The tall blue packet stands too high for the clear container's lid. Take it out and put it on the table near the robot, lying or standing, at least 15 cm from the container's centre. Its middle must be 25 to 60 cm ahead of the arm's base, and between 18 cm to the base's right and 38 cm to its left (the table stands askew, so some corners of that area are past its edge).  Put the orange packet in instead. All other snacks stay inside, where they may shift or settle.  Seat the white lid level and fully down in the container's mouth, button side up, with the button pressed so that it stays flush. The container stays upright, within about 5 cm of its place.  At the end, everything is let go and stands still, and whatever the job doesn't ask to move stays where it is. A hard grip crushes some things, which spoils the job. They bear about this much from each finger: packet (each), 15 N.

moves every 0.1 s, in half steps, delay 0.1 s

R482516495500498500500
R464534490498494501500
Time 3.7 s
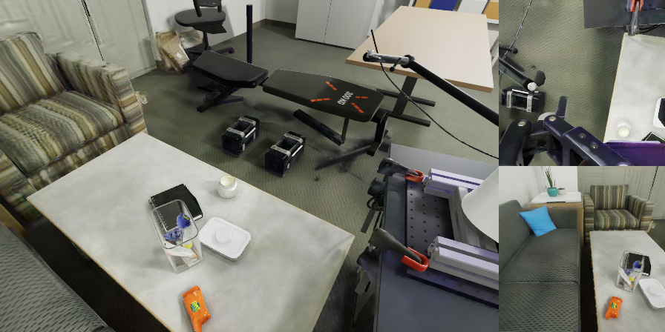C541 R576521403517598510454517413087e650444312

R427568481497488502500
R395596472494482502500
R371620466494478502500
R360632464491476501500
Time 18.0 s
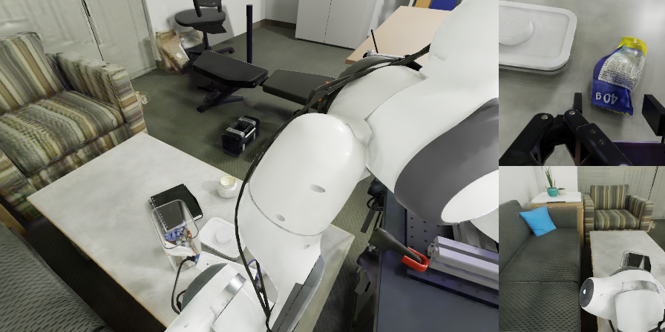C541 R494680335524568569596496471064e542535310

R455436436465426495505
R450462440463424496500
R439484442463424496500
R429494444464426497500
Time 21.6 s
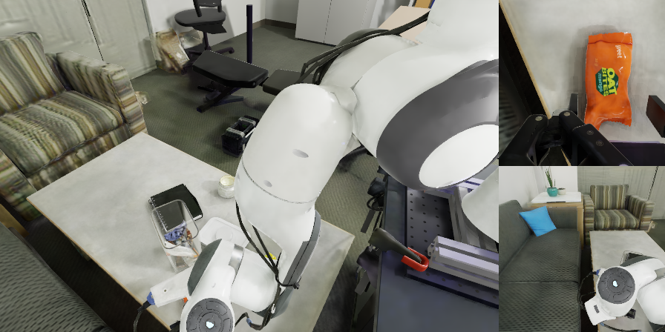C541 R467690316478590537586500551069e540535316

R492522503
R493512504
R497506507499506496500
R501504504499504496475
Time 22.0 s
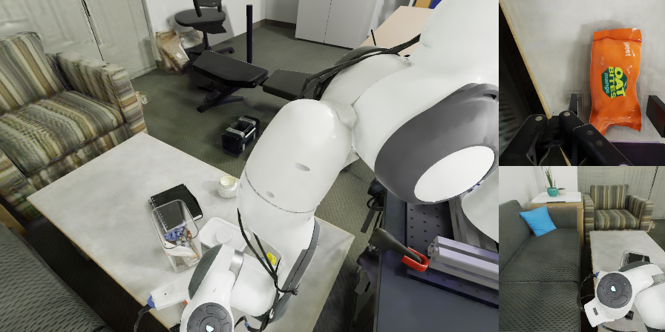C541 R465692316478590537586500550069e541539317

R504504502501504497475
R506504501499502498479
R504502499500500500489
R503474498
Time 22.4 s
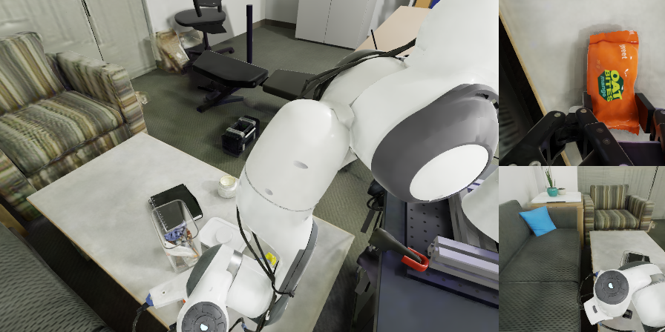C541 R465692316480591537587500549044e541540317

R503448498
R502404503497512499500
R504362507496524501500
R508340516490560499500
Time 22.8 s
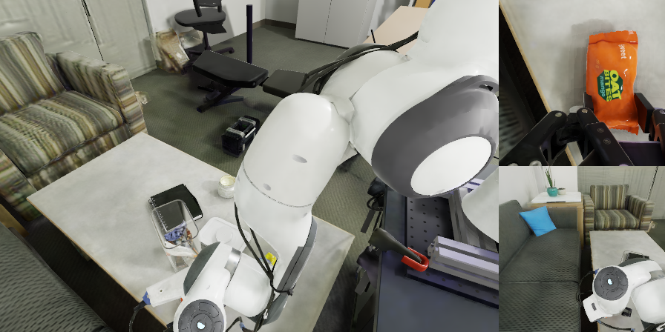C541 R463688316480591537588501547044e540536318

R516334523487590499500
R525342527484612498500
R528356524483620499500
R529370526484624501500
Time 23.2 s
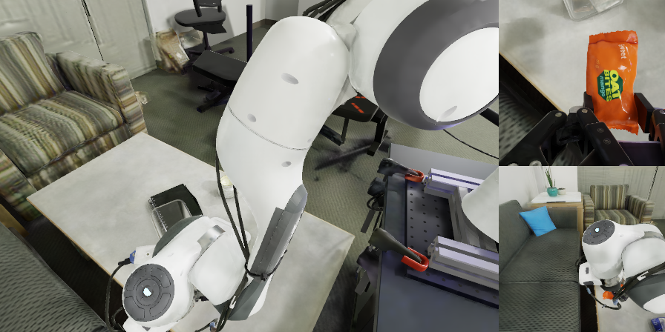C541 R460665319498594534600503498044e538519323

R528378527484626501500
R518378541485626503500
R507376558485624503500
R496392580493624507500
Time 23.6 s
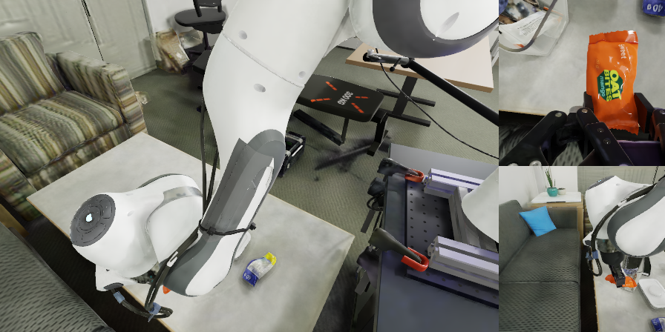C541 R459650323515597519579500438044e538509331

R488410597499626513500
R485442599506628516500
R486468594508628516500
R482486589510628515500
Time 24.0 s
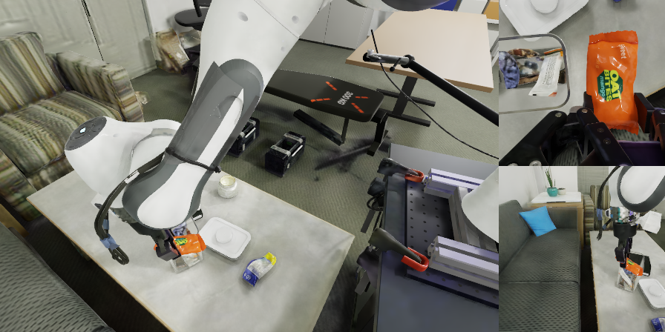C541 R455640337517598505526500403044e539503339

R475494584511628519500
R467496587512630521500
R462496591512630521500
R460498594511626519500
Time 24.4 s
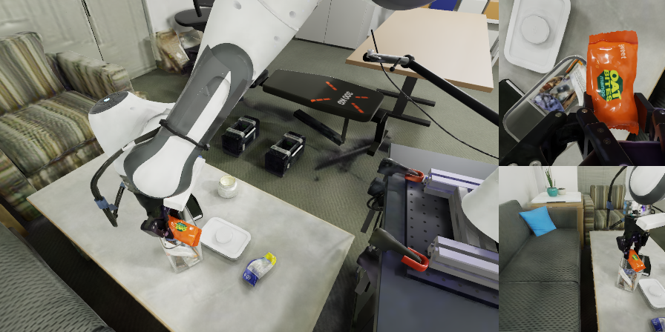C541 R452640350511599498462502407044e540503343

R458500598511624519500
R460502587510600515500
R465504574509576513500
R475502548508548509500
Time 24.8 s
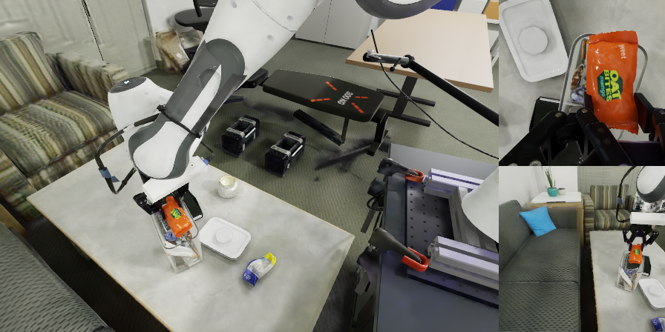C541 R447640362503600497421501439044e540505345

R481502529507528507500
R485498517506516506500
R488496515508510504500
R490496514508508504500
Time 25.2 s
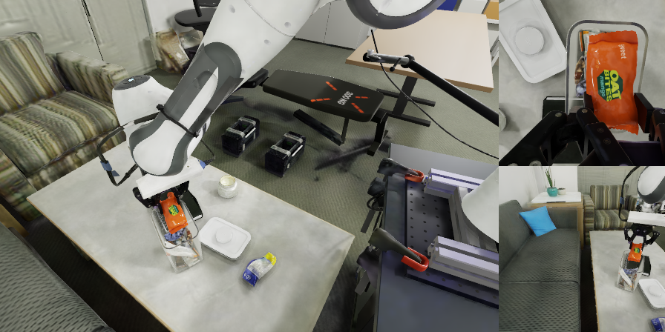C541 R446640364502600497416500446044e540506345

R492496513508508504500
R495498511507504503500
R498498508
hold
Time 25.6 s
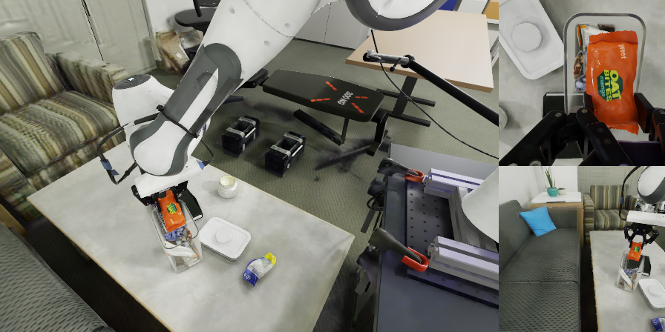C541 R445640365500600499414499449044e540506345

hold
hold
hold
hold
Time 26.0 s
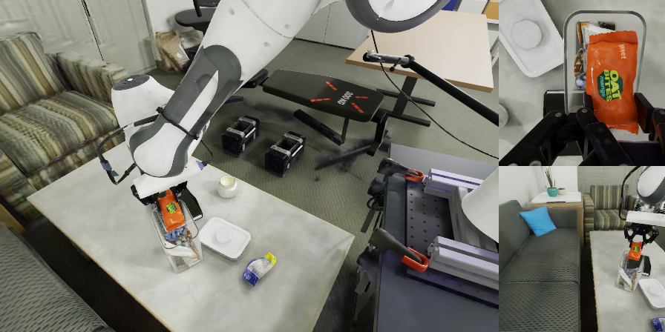C541 R445640366500600500414500449044e540507344

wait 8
R497524507
R493548514
R491580516
R485604517
R481608515
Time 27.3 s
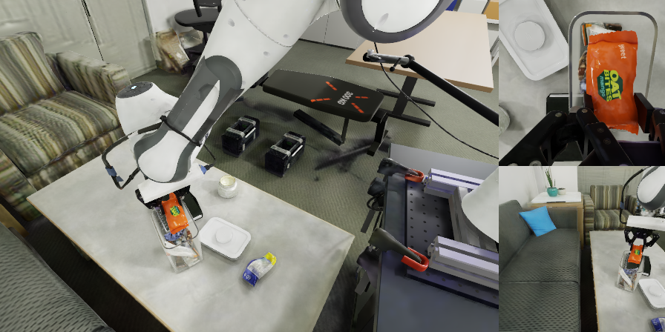C541 R446647366501600500414501449044e539513345

R479604512
R475588509
R475574509
R475558509
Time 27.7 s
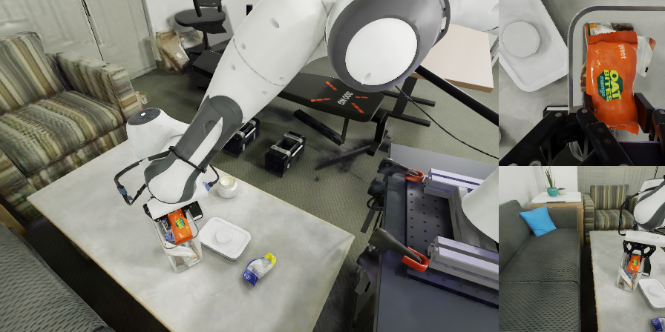C541 R446661367501600500414501449044e539525345

R479548509
R481532508
R486518507
R490508507
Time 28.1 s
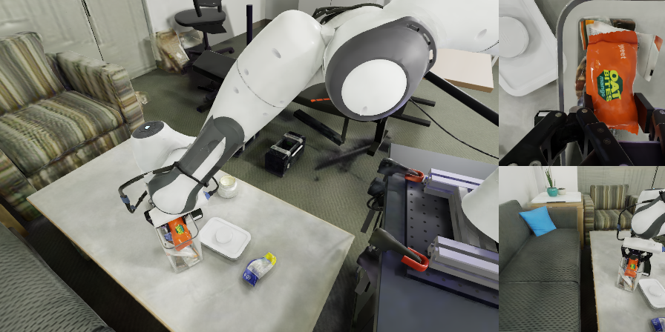C541 R445666367499600501414500449044e540533345

R493502507
R496500505498500497508
R499502506498500497508
R496502505499500498506
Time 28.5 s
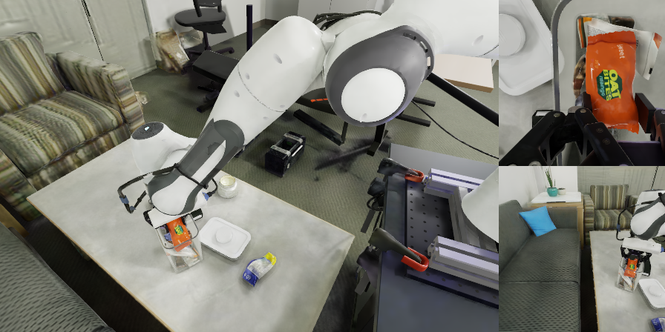C541 R444667368500600501414500449052e541535345

R497502502
hold
hold
hold
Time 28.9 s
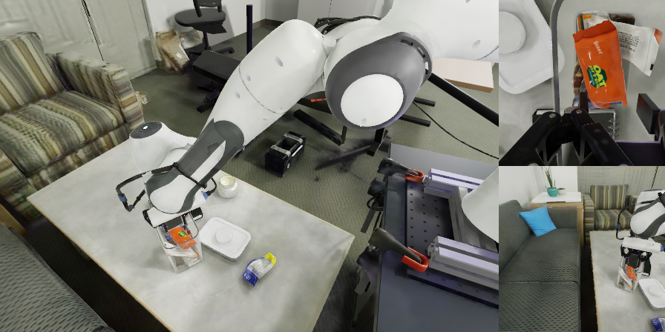C541 R444667368500600501414500449052e541537345

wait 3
R502474499
R502446499
R502396499
R505350497
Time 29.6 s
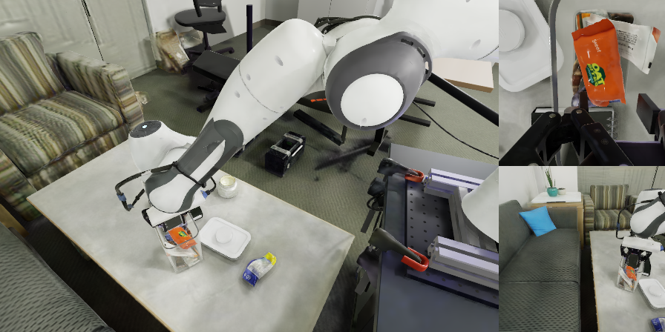C541 R442664368499600501414500449052e541532345

R521336496
R542340494
R590384495498478497500
R630428497498458497500
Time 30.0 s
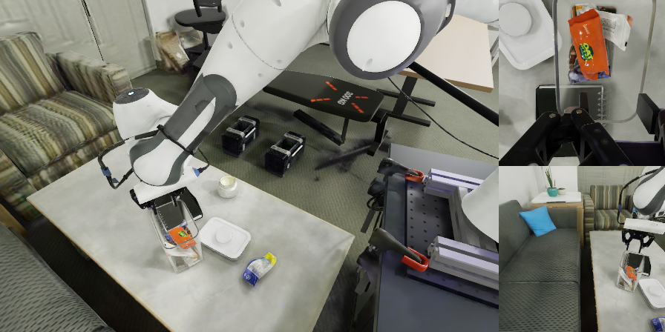C541 R441644370499600501415499447052e540515347

R660468501499434498500
R675490503499420498500
R679508501497416499500
R673518500498416501500
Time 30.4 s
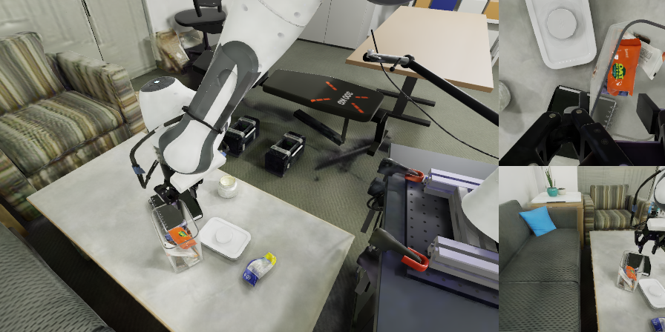C541 R461645372501600500440501420052e543501351

R640550497498440504519
R606580494498466504519
R561598490499484506516
R524610489499494506506
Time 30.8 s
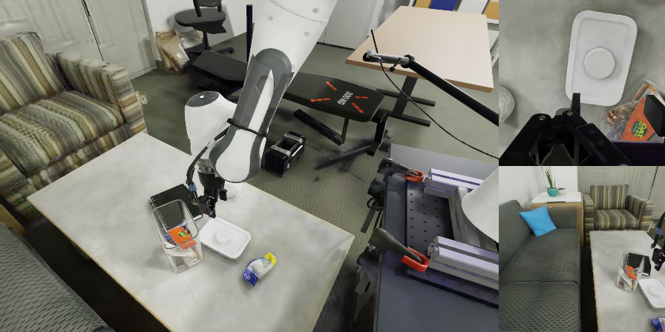C541 R480656373503600499462500408072e545500357

R500596493502496506500
R486578500502498506500
R477546506503500508500
R476520507503500508500
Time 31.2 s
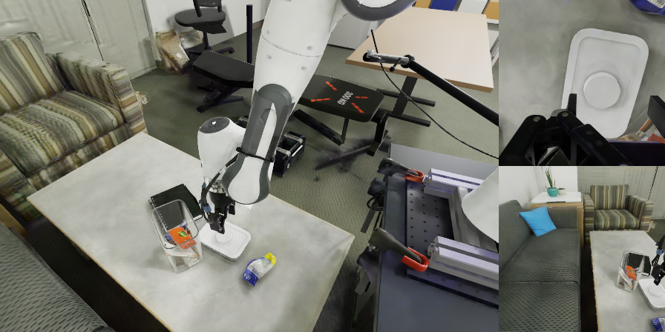C541 R482670371503600498463499407071e543509358

R480502506504500507500
R483494504504500507500
R487494502503500505500
R489494502503500505500
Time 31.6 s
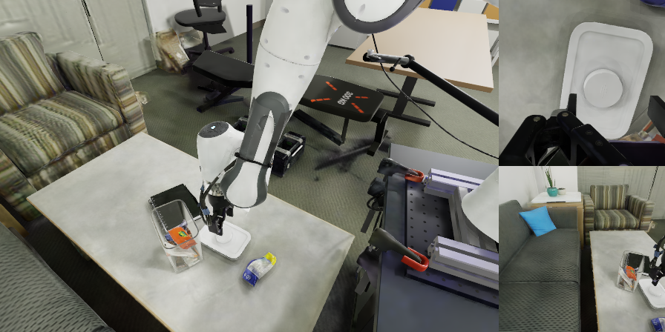C541 R481671371502600498463499407071e543512358

R492496503
R498496504
R502498503
R504498502
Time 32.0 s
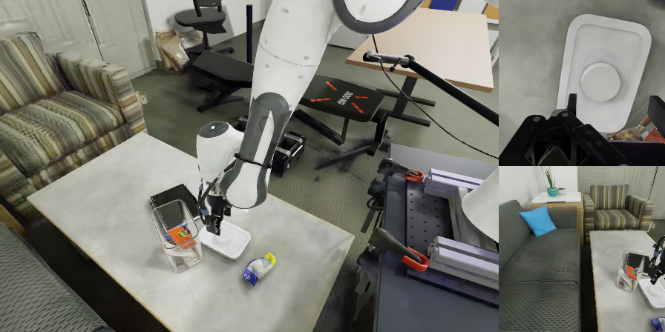C541 R479670372500600499464499407071e543512357

R506500501
R504500499
R506500498
R504498499
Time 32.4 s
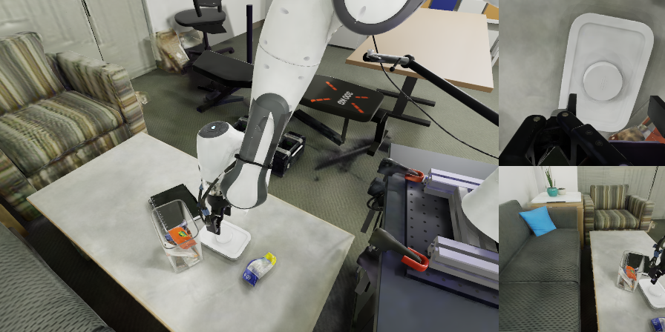C541 R479670372500600500464500407071e543512357

R503498498
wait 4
R499516503
R498536504500502500500
R499556506
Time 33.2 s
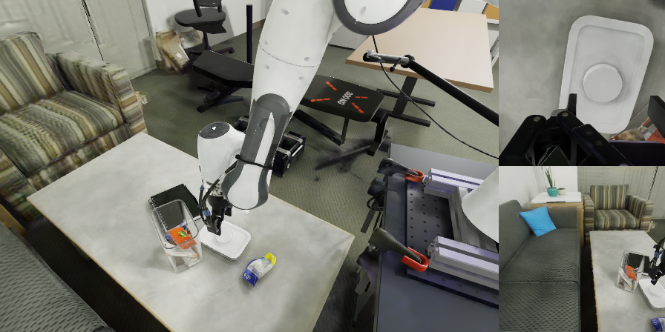C541 R480671372500600500463500407071e543513357

R494572506500504500500
R490578507
R486578507
R483568507
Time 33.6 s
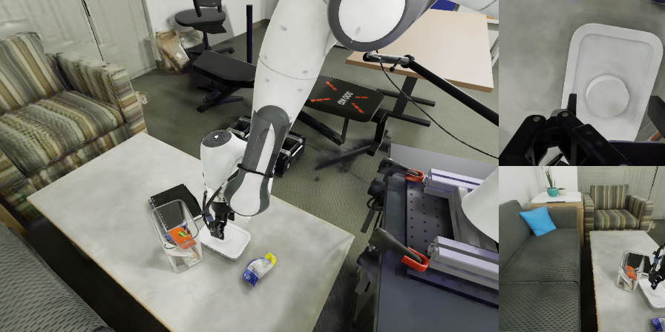C541 R482679372502600500462500407071e543519357

R480556506
R480540506
R480528506
R482518505
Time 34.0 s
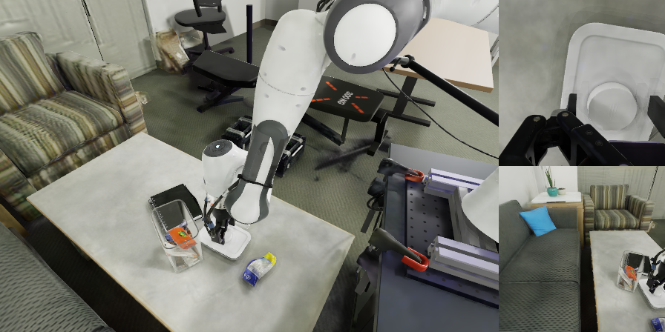C541 R481684372501600500462500408071e543524357

R486514504
R488514503499502503460
R491514504498502501460
R492514503500502500460
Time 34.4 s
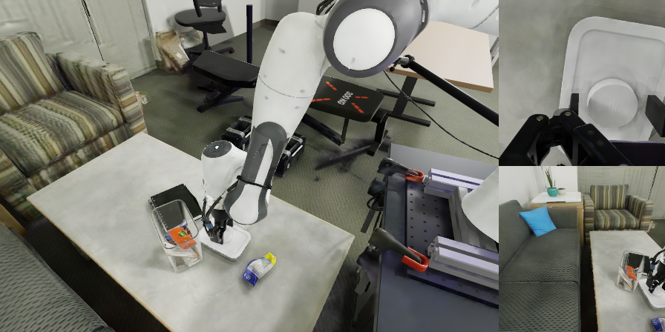C541 R480684372500600500462500408058e543526357

R494512502500502500460
R497508499500500500460
R500506500500500500460
R500504500499500498460
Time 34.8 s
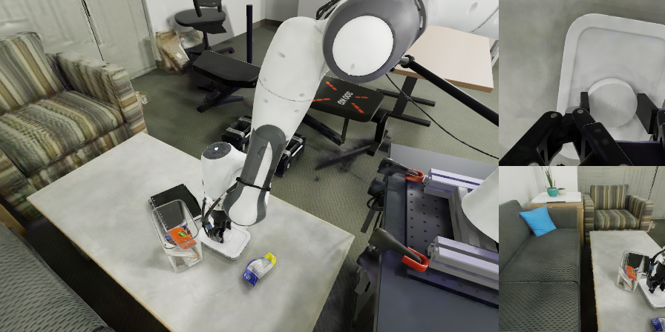C541 R479686373500600500461500408050e543527357

hold
hold
hold
hold
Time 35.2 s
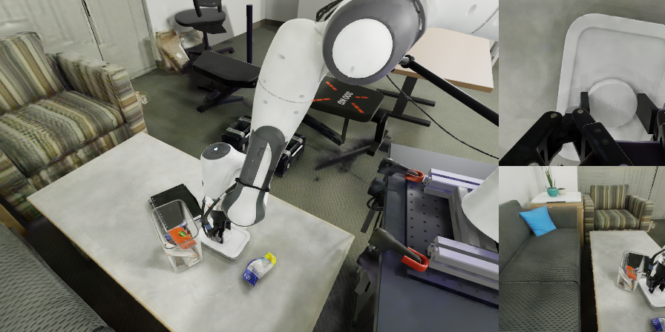C541 R479686373500600500461500408050e543528357

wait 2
R510476501
R518454502
R529406504
R542360508
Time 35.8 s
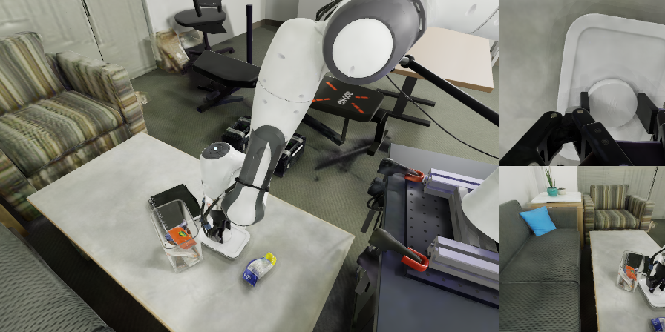C541 R479684373500600500461500408050e543524357

R546314508
R545282506
R540274499
R542278491
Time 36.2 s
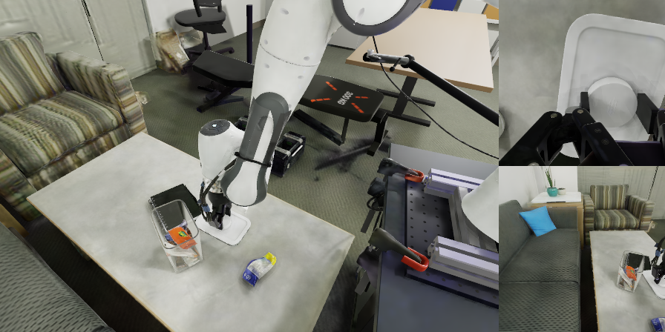C541 R479663376499600501461501408050e544507358

R528316481496502498490
R512350471496504498490
R467406462496522498490
R428450457496538498490
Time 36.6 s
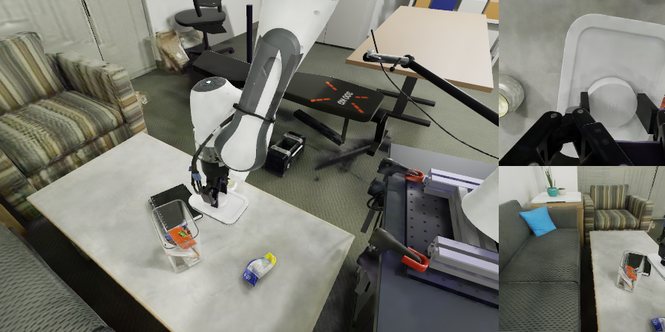C541 R477642375499600500459500409050e547490355

R390484451499554498490
R360506452500566500490
R359520462503562501490
R368528473503554501490
